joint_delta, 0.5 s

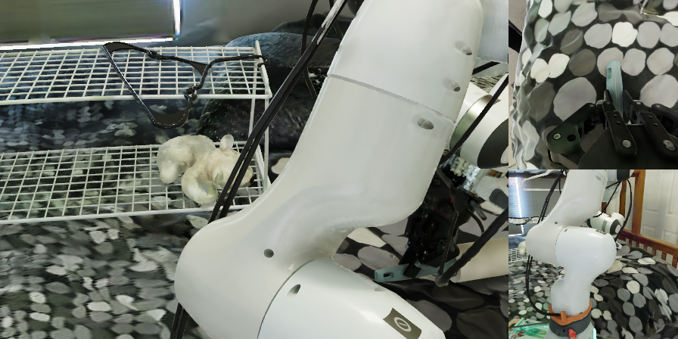R joints -10 31 13 -114 15 127 36, 527 88 373, -29 32 -90, 71 70 2, 21. Camera -400 -218 1081, 73 48 -49, 55 -83 0

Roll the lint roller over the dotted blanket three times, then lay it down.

R443435485398518477423479
